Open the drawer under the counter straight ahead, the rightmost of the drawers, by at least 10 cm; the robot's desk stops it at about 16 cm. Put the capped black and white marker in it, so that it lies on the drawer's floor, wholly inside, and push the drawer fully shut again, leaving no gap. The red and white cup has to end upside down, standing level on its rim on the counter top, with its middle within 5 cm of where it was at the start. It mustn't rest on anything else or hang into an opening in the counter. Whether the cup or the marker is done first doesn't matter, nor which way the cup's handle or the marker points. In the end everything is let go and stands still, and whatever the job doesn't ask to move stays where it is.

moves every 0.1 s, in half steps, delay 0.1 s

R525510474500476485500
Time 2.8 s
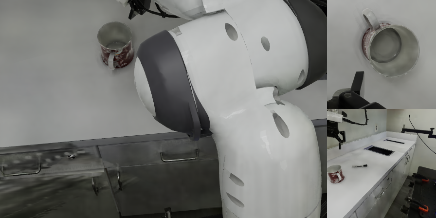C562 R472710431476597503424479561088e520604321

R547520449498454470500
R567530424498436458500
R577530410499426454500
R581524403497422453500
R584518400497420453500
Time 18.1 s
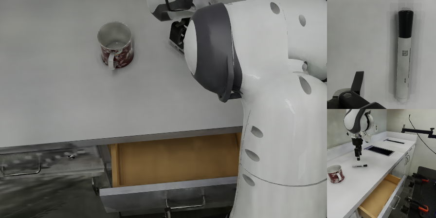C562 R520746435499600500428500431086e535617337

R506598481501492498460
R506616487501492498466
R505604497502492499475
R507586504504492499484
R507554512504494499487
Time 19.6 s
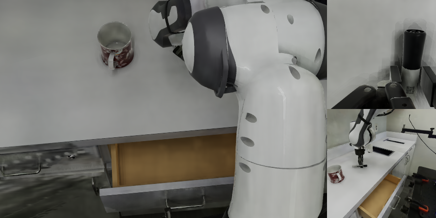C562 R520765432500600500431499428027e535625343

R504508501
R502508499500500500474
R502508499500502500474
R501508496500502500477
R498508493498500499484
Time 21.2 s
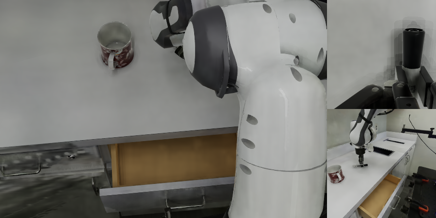C562 R521763430500600500433500426016e535621340

R501442287502480501490
R502446277502480501490
R506446276502480501490
R508446279504480499490
R509446283504480499490
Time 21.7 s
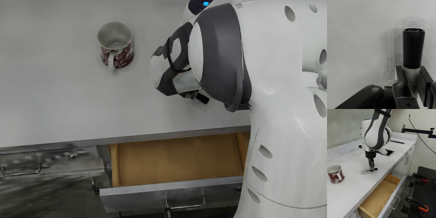C562 R520760394500600501444500417016e535605326

R510458292504480499490
R510470300504482499490
R512508343504488499490
R511544380504494499490
R509538429
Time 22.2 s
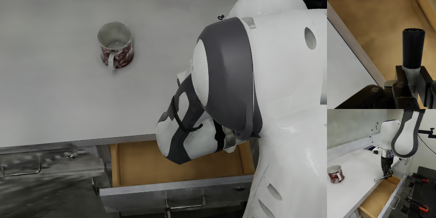C562 R521760365499600502454501411016e535597316

R503524463
R500506485
R501492496
R500486500502506499490
R501486498
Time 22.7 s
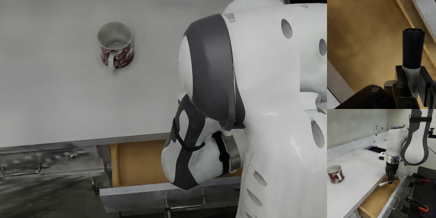C562 R522766359500600502454502411016e532600320

R499486498
R499486496
R502490494
R503494490
R504496493
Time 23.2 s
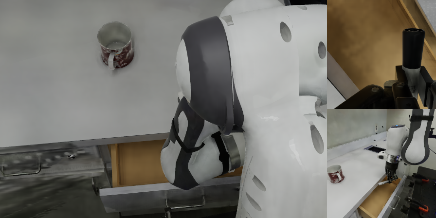C562 R521765359500600504453503412016e532599319

R502500494
hold
hold
hold
hold
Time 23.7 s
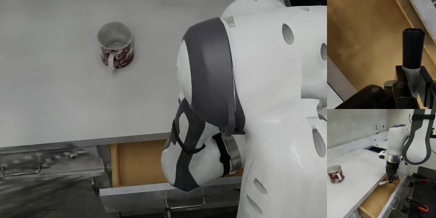C562 R522764358500600504453503412016e532599318

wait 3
R500528506
R500556508
R498586514
R496610522
R495628530501510502490
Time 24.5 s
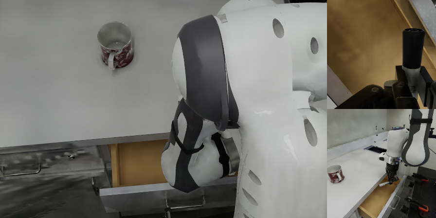C562 R522770358500600503453502412016e530604324

R495636538501520502490
R497638537503542503490
R497638532503558503490
R493630523503560503490
R489620517503556503490
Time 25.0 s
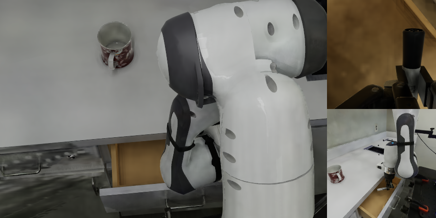C562 R523788363501600502437502422016e526620338

R490600514503542503490
R492582512503528503490
R495560509503518503490
R496542507503512503490
R496530505503508503514
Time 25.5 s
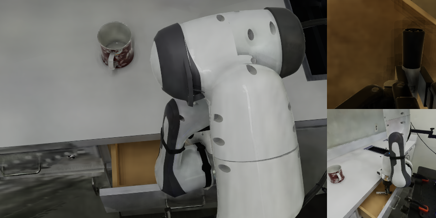C562 R522801364501600502423502436016e523633345

R495522503503506503512
R496518501503506503512
R496516499503506503505
R497516497503506503500
R497516497
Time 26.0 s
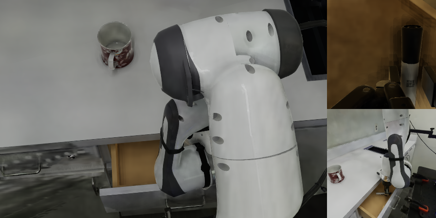C562 R521802365500600503422502438028e523635346

R499514498
R500508500
hold
hold
hold
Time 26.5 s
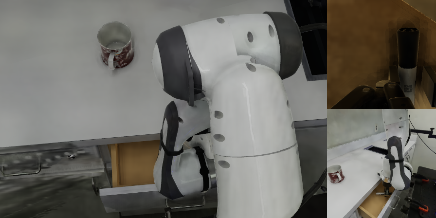C562 R521804365500600503420502439029e524637347

hold
hold
hold
hold
R503466497
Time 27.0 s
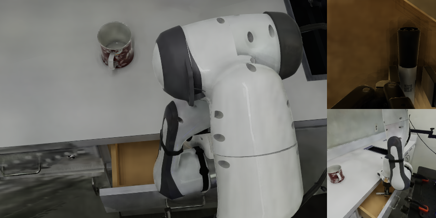C562 R521804365500600503421502439029e524636346

R503432490500502500500
R503384482498510499490
R505340470494516500490
R507314442488526498483
R508304417484534499491
R512338370478544498487
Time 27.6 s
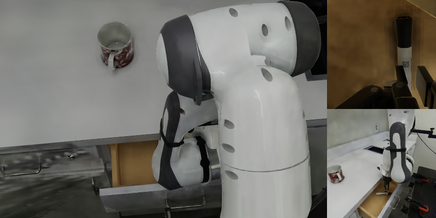C562 R522789365500600503417501444013e526623340

R515378331472548496495
R515440323473550494492
R516486334477550493500
R511534386487542494500
R505568435495536496500
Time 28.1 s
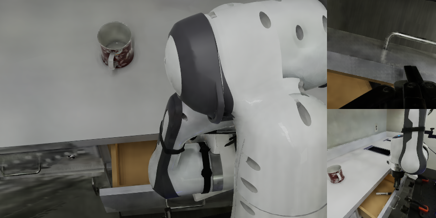C562 R524775341501599489405498468001e528606327

R500564479505528497500
R499552502506522500500
R495530517508516500500
R493512525508512500500
R492498533508510500500
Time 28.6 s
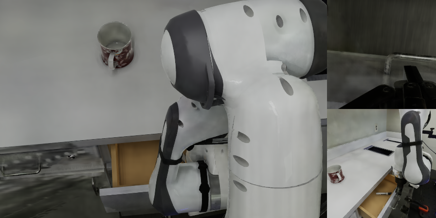C562 R525785339501600491402499480001e527616335

R491492537510508501500
R487488565516510503500
R485488593522510502500
R482486616528512504500
R481486632530512503500
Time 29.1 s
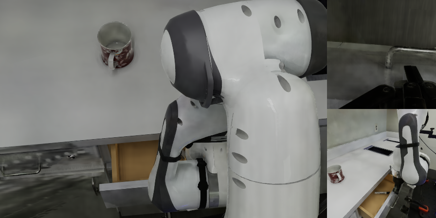C562 R524785345501600497402500483001e527617337

R482484637532512505500
R482484637532512505500
R487484621528510504500
R487486605524508503500
R489488584518508503500
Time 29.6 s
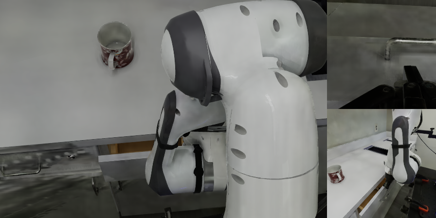C562 R521784367498599514401500487001e527620339

R493490567512506502500
R495490551508506500500
R497490539506504500500
R498490529504504501500
R498490520
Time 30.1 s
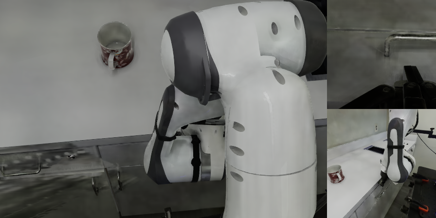C562 R520784374498598519401500488001e527622340

R498490520
R498490520
R498490520
R498490520
R498490520
R498490520
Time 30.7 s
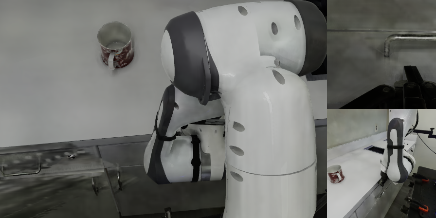C562 R520784374498598518401500489001e527622340

R498490520
R498490520
R498490520
R498490520
R498490520
R498490520
R498490520
R502488494
R504488466500500500500
R506462445496500499514
R508438425490500499507
R504394430486500498519
R500354444482502499511
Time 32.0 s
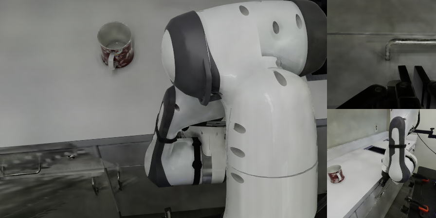C562 R521782372498598518401500489011e527618337

R474334475488504498527
R449328497496506499518
R413356518509508498525
R386390533518510501520
R372422543524510503522
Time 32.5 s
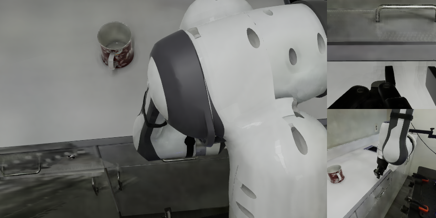C562 R514757378500598519400501491041e522599316

R375446554525512501513
R383454571529514500520
R387458585532514499514
R386464593534514498518
R387466598535514496510
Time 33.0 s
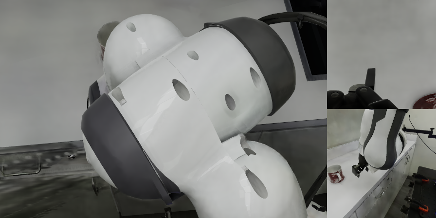C562 R486742394498592540400499499070e503600303

R388468602535514496519
R387468604537514494510
R426484574526510495510
R466500544514508494500
R501512517504506493500
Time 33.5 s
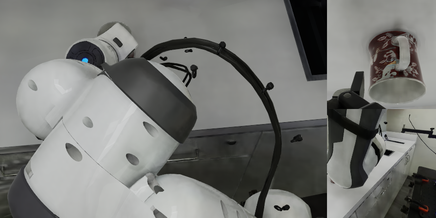C562 R466734410500583556400498503089e485609295

R519512506499506496500
R520510496497504497500
R516510490496504499500
R510508486
R508508488
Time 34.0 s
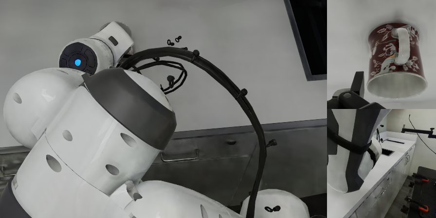C562 R466735412503581558400500505089e481613295

R505506489
R505504491
R502502492
R502500494
hold
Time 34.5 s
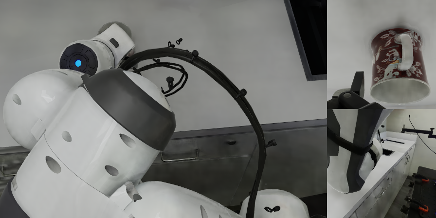C562 R467736411504582557400501506089e481613294

hold
hold
hold
hold
R493518510499502502482
R488538519499504502482
